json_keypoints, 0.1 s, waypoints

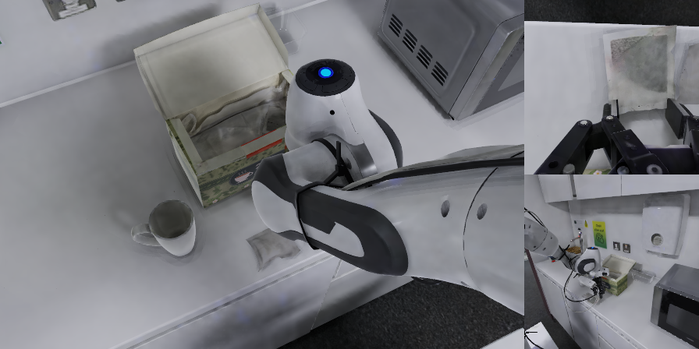R 487 12 32, -1 -3 -100, -6 100 -3, 52. Camera 178 233 785, 46 -20 -86, -40 -92 0
{"arm": {"points": [488.1, 15.1, 151.8, 488.8, -23.7, 32.8, 484.6, 47.7, 31.0]}}

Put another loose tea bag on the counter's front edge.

{"arm": {"points": [495.6, 12.6, 143.9, 497.0, -3.7, 23.9, 494.2, 28.6, 23.9]}}
